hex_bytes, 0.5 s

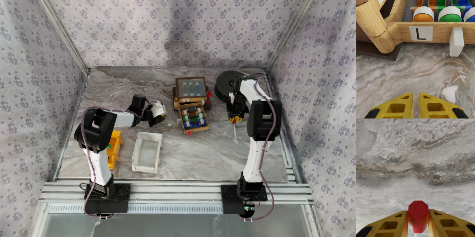R 288 890 489, 0 97 -22, 100 0 -2, 16. L -79 911 523, 74 60 32, 32 10 -94, 2. Camera 952, 0 87 49, 100 0 0

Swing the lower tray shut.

800800800800800800FB784185389879980F7EAFB9
